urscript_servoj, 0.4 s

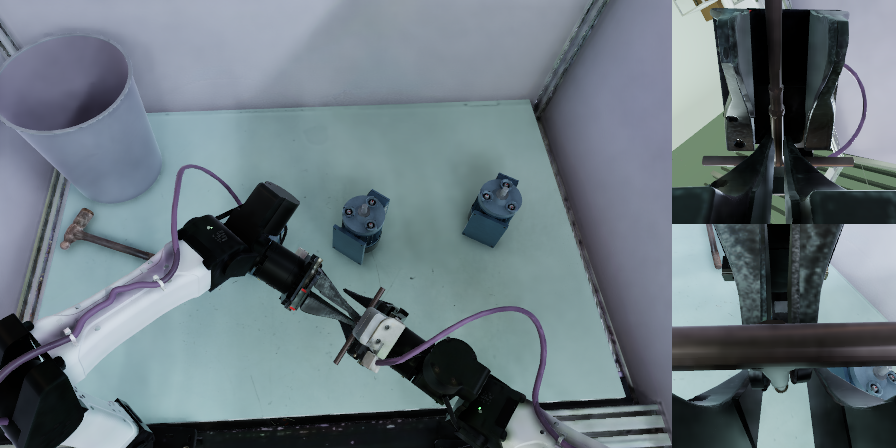R joints 56 49 21 27 1 -22, 200 -35 225, 57 82 -2, 76 -52 39, 30. L joints -39 92 74 -39 66 -102, 163 -44 282, -40 -85 -33, 77 -51 38, 7. Camera -41 -21 926, 47 0 -88, 4 -100 2
servoj([0.9739, 0.8600, 0.3724, 0.4677, 0.0150, -0.3861]) # right
rq_move(169) # right
servoj([-0.6884, 1.6005, 1.2868, -0.6820, 1.1452, -1.7885]) # left
rq_move(236) # left

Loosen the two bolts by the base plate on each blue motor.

servoj([0.9652, 0.8563, 0.3277, 0.5087, -0.0121, -0.3880]) # right
rq_move(255) # left
